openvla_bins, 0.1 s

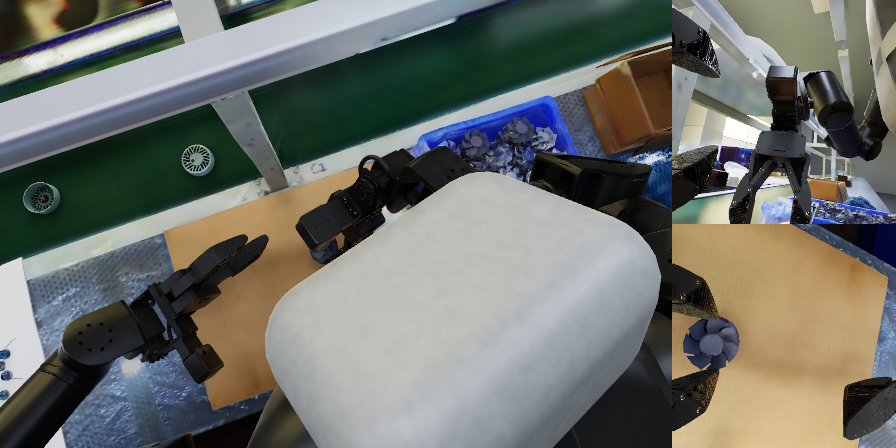R -23 38 768, -39 40 83, -57 -81 12, 50. L -124 21 623, 77 -60 -19, 25 3 97, 67. Camera 847, 0 -15 -99

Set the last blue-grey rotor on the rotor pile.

128 129 131 128 128 128 126 128 128 128 128 128 128 188
